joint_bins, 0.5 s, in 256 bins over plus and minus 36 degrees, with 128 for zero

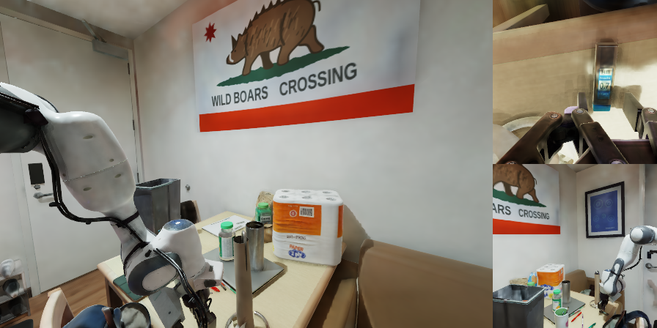R joints -29 32 7 -130 -11 173 -7, 533 -182 22, 17 -2 -99, 11 99 0, 42. Camera 230 -627 566, 74 66 -11, 66 -75 -2

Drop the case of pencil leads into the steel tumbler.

128 128 128 128 128 128 128 122
